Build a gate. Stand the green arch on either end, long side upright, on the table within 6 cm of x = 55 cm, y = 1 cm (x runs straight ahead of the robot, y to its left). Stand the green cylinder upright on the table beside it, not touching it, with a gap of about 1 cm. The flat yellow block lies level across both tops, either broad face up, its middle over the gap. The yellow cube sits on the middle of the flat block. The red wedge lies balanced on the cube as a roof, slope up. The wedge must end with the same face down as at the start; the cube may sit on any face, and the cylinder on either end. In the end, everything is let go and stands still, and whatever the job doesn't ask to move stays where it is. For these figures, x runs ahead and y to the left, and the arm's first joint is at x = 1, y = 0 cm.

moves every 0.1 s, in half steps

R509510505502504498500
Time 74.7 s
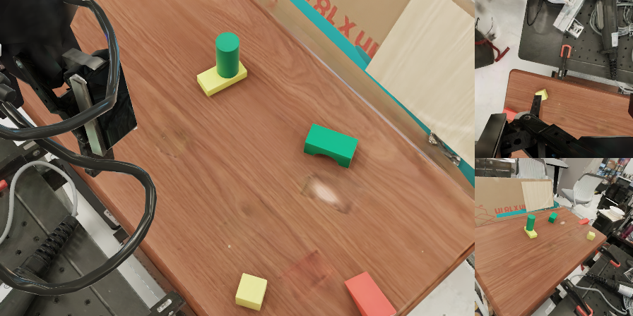C563 R467614311501596472420517558089e375527254

R516518512503508496500
R533540526507518489494
R547556535508528483494
R547558535508528485495
R551564536508530483500
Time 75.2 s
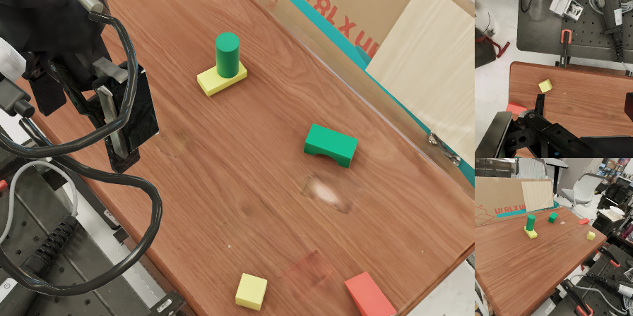C563 R473621316505597477428519567083e379526258

R555566538508532481500
R555562538508532481500
R557564537508532481495
R561566539507534479495
R559562535507532479500
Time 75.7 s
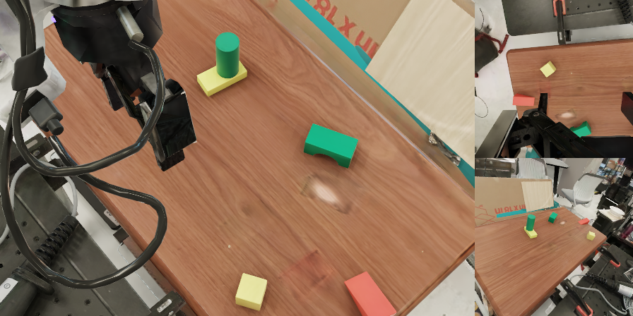C563 R481631323510598481443521579078e386524265

R559566537507532479500
R561566539509534479500
R557564537508532481500
R559566539508532481495
R564566543510532481495
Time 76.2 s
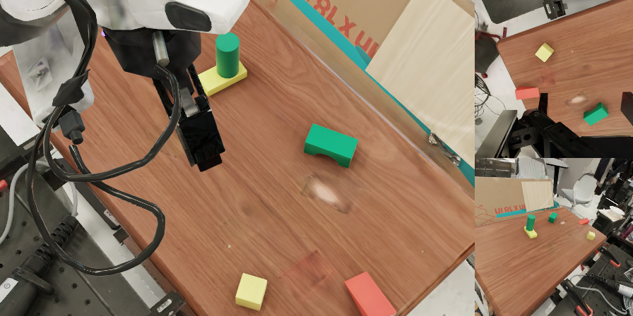C563 R491645330519597484464522591075e398524274

R564560543510532481495
R566562546510532481500
R568564548510534481500
R566560548510532481500
R569564550510532481495
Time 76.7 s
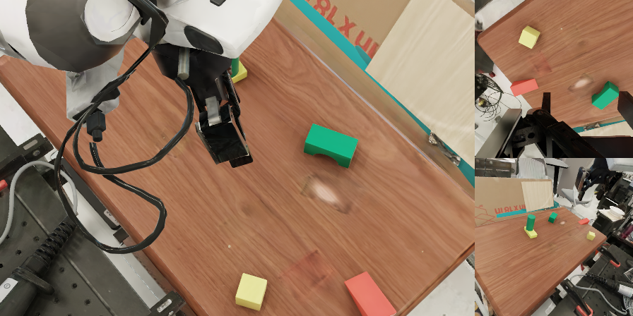C563 R501656337528595485486519597072e411527282

R571566552512534480495
R569564550512532482500
R571566550512532480500
R573568549512532480500
R570564548512530480500
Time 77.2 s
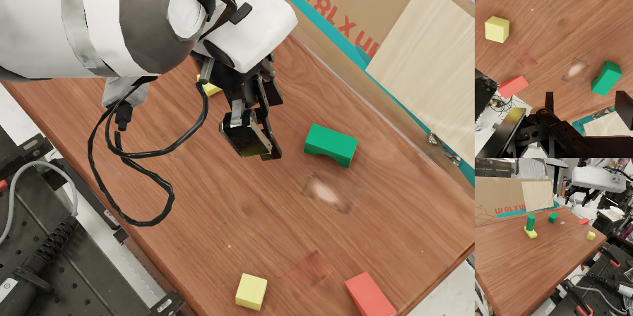C563 R511667344536592485507513599067e424533290

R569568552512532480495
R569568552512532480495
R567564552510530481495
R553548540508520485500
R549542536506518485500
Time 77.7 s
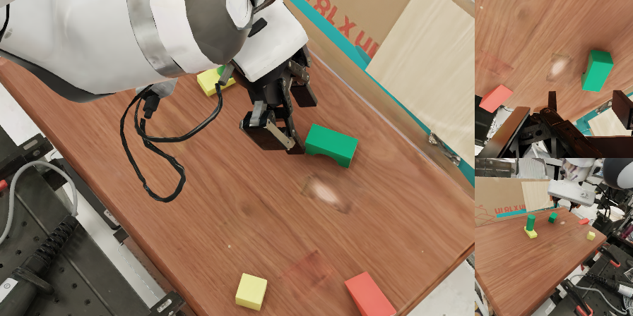C563 R519678351541590483525506597061e434541299

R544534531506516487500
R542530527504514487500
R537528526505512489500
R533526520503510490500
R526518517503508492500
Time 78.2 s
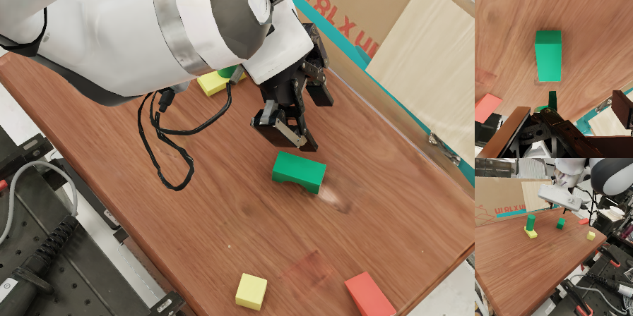C563 R524684354544588482533502594061e438546304

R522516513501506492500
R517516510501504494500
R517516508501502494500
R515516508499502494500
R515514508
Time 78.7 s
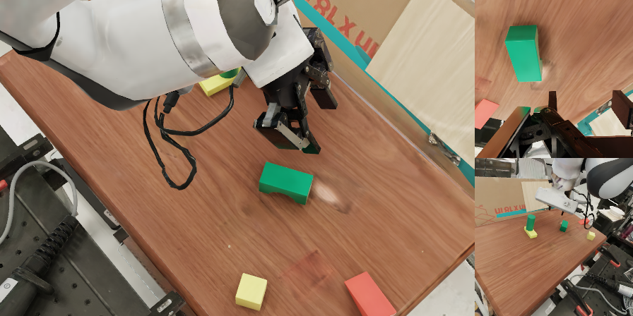C563 R525687355545588482536501593061e440548306

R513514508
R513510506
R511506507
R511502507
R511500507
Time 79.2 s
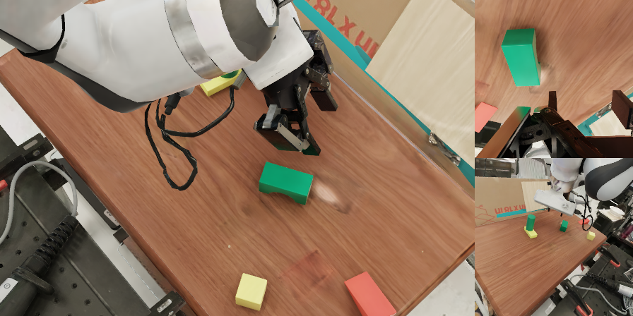C563 R525688355545587481536501593061e440549307

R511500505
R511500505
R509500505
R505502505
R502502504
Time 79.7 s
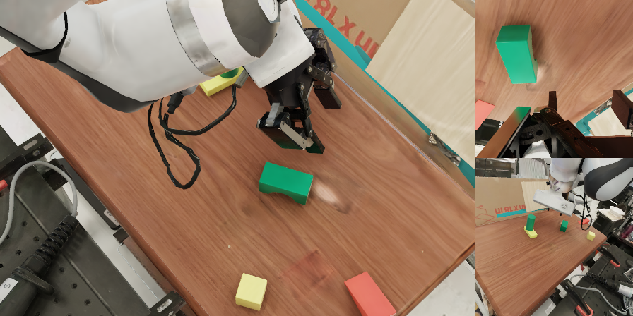C563 R526688356546587481536501593061e440550308

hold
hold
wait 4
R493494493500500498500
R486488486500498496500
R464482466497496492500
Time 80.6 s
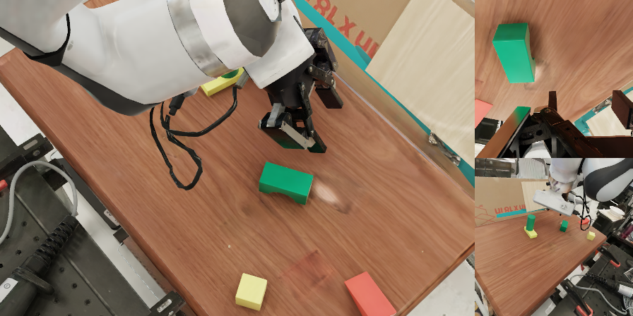C563 R527688356548586482535500593061e440550308

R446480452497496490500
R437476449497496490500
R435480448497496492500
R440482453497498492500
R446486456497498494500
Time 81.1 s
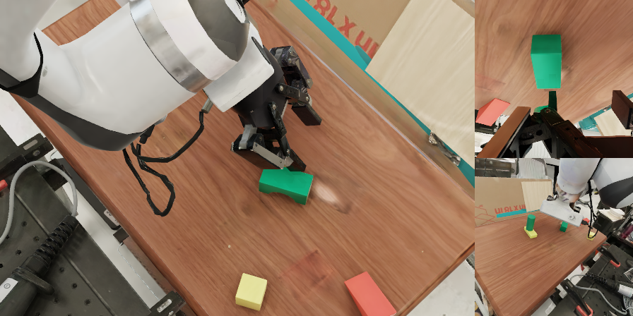C563 R520688350554582481532500595061e436546308

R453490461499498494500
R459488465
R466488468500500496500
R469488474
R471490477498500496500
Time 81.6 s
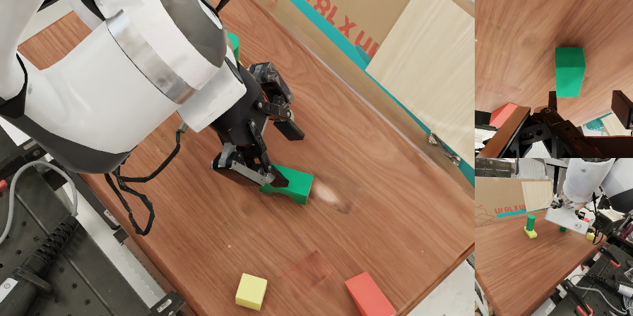C563 R516690346557580482531500595061e434545307

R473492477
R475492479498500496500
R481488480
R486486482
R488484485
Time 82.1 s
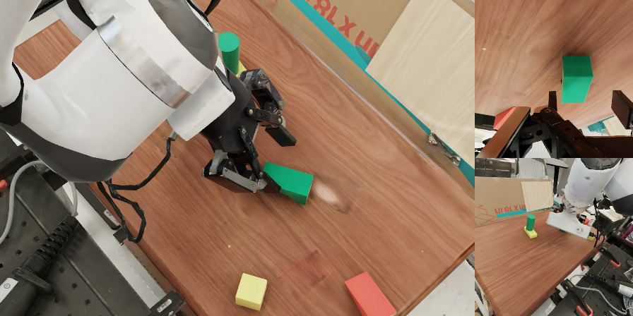C563 R514691344557580482530500595061e433545308

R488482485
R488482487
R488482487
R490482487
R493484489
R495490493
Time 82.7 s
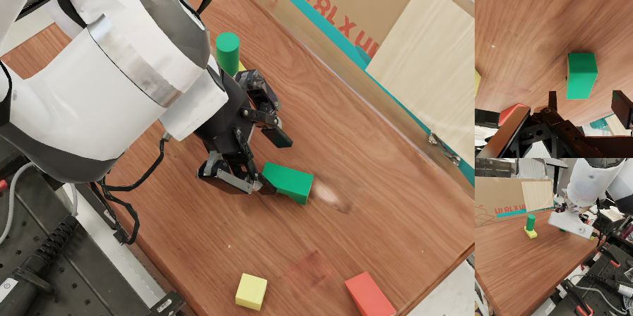C563 R512689343558579481531500595061e432543306

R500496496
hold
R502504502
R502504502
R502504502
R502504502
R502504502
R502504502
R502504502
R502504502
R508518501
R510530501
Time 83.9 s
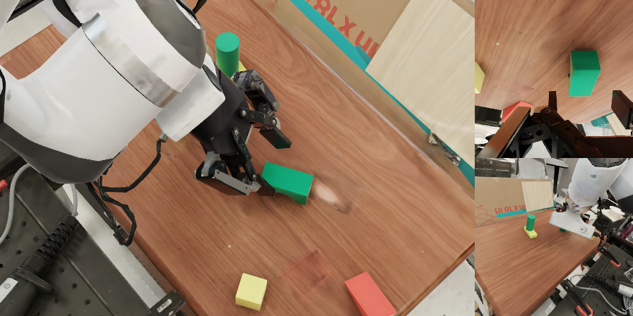C563 R512689342558579481531501595061e432543306

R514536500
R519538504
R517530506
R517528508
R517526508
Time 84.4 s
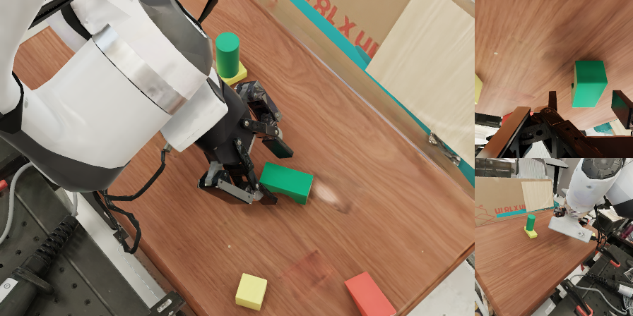C563 R513693341559578480531501595061e434545308

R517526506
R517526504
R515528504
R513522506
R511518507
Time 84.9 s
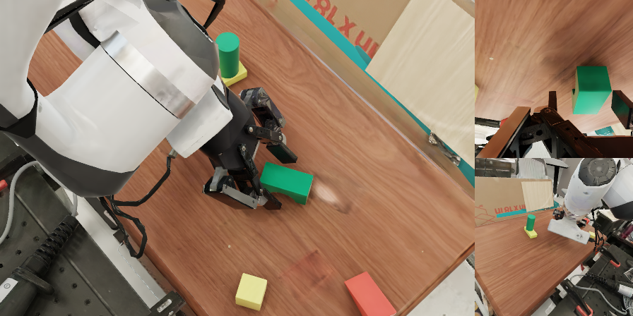C563 R514696341559578479531502595061e435548310

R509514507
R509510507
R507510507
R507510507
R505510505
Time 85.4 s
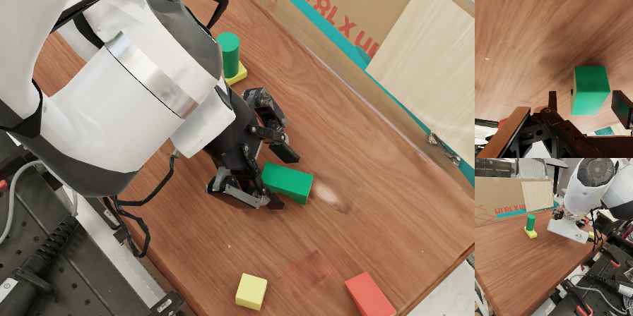C563 R515696341559578480531501595061e436548310

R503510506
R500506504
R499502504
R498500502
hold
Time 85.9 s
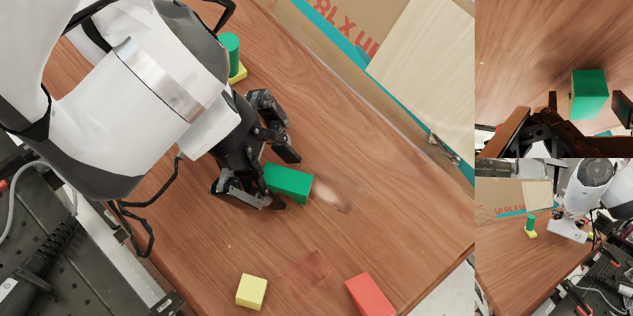C563 R516698342558579481531500595061e437549310

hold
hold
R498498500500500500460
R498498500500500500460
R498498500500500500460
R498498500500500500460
